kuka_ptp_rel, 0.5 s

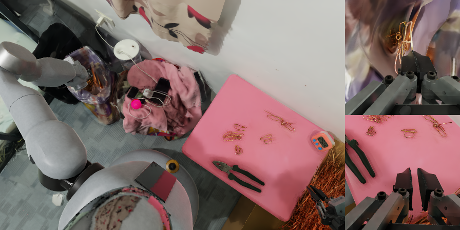R joints -138 20 101 102 42 -11 -70, 344 -407 790, 36 61 -71, 86 -51 0, 11. L joints 10 -20 95 -73 -161 -13 -16, 244 621 351, 16 28 -94, 91 -41 4, 1. Camera 154 7 1669, 14 10 -98, 58 -81 0

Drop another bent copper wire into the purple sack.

R: GRIP(12.0)
L: PTP_REL {A1 20.46, A2 -18.46, A3 -13.75, A4 32.87, A5 -2.62, A6 10.52, A7 6.18}
L: GRIP(0.0)
